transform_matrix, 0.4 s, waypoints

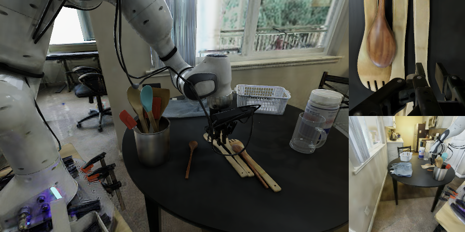R 574 -227 56, 10 -9 -99, -89 43 -13, 20. Camera 37 -572 505, 57 68 -47, 75 -66 -3
matrix: -0.438 -0.893 0.103 0.574 -0.898 0.431 -0.085 -0.227 0.032 -0.129 -0.991 0.056; gripper: 0.020

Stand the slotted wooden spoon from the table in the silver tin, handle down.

matrix: -0.418 -0.902 0.110 0.583 -0.908 0.410 -0.089 -0.228 0.035 -0.137 -0.990 0.015; gripper: 0.028
